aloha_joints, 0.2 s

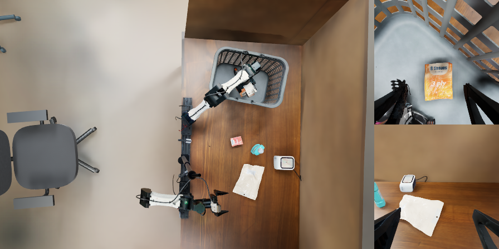R joints -5 2 0 -1 -9 1, 248 -247 185, 100 7 -6, 7 -100 -3, 104. L joints 39 127 107 -75 24 100, 363 462 99, 21 -36 -91, -86 -51 0, 82. Camera -56 186 2009, 3 2 -100, 100 3 3
[0.688, 2.216, 1.869, -1.309, 0.415, 1.748, 0.78, -0.086, 0.032, -0.006, -0.023, -0.155, 0.009, 1.00]

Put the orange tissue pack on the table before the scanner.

[0.686, 2.220, 1.780, -1.225, 0.416, 1.734, 0.78, -0.086, 0.032, -0.006, -0.023, -0.155, 0.009, 0.99]
